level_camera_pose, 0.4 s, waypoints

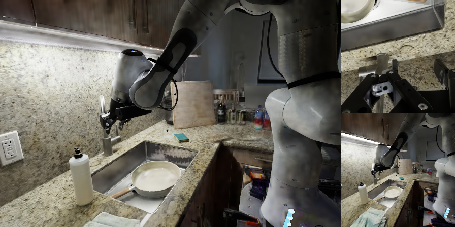R -242 246 696, -35 88 32, -67 0 -74, 55. Camera 476, 0 25 97, 100 2 0
R439561424465588532433500426055

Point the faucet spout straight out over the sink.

R429556433464586535431500428046
